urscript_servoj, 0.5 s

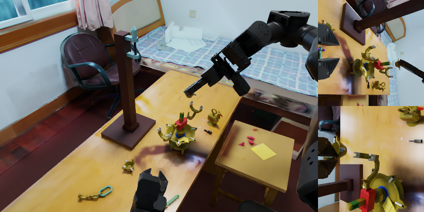R joints -91 -57 87 -128 38 -15 84, 480 -129 230, 64 0 -77, -1 100 -1, 6. L joints -37 94 -69 -109 53 -26 -32, 397 241 163, 44 -82 -37, -90 -39 -19, 25. Camera 149 592 760, 43 -66 -61, -84 -55 0
servoj([-1.5942, -0.9997, 1.5185, -2.2349, 0.6688, -0.2663, 1.4590]) # right
rq_move(241) # right
servoj([-0.6395, 1.6408, -1.2095, -1.9028, 0.9336, -0.4509, -0.5536]) # left
rq_move(195) # left

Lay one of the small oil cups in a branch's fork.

servoj([-1.5416, -0.9657, 1.5354, -2.3443, 0.7125, -0.0733, 1.5814]) # right
rq_move(255) # right
rq_move(193) # left
